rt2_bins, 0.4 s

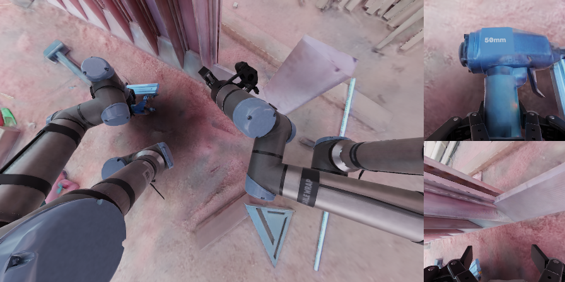R 363 76 252, 61 37 -70, -39 -63 -68, 87. L 292 473 68, -8 22 -97, 99 -4 -9, 50. Camera 94 40 740, 11 3 -99, 9 -100 -2

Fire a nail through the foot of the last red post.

0 124 131 125 145 144 123 0 128 123 145 111 129 128 224
